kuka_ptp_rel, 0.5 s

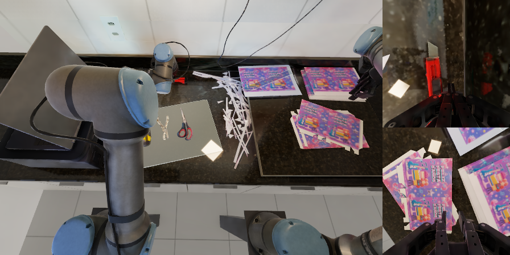R joints -115 -117 -80 -74 88 -90, 541 -711 175, -1 0 -100, 91 -42 -1, 28. L joints -95 -135 -87 -20 90 -92, 788 101 21, 47 -2 -88, 88 -4 47, 0. Camera 77 -9 771, 44 0 -90, 2 -100 0

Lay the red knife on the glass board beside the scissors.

L: PTP_REL {A1 0.05, A2 -1.44, A3 18.94, A4 -42.32, A5 -0.66, A6 -0.30}
L: GRIP(41.3)
